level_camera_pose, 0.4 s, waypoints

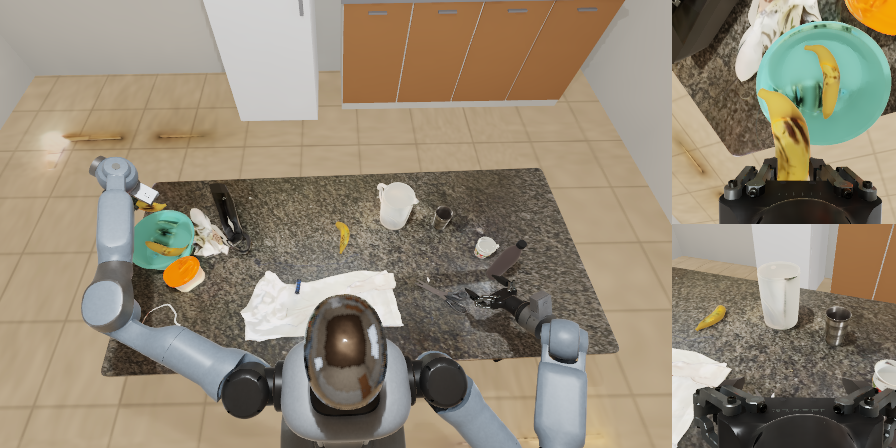R 443 1051 405, -37 58 73, 90 4 43, 103. L -675 990 666, -33 89 30, -39 16 -91, 32. Camera 1280, -1 86 51, 100 1 0
R611763351463558573590504543103 L331747416467589530461516409032

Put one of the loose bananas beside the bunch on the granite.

L376762439469587538431506428026
